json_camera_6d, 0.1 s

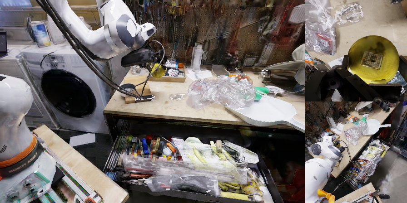R 26 -154 723, 50 49 71, -83 4 56, 77. Camera 453, -2 -80 -59
{"arm": {"position": [0.026, -0.154, 0.723], "rotation": [-0.246, 0.873, -0.422, -0.829, 0.036, 0.558], "gripper": 0.077}}

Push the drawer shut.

{"arm": {"position": [-0.059, -0.185, 0.777], "rotation": [-0.092, 0.881, -0.463, -0.906, 0.119, 0.406], "gripper": 0.037}}
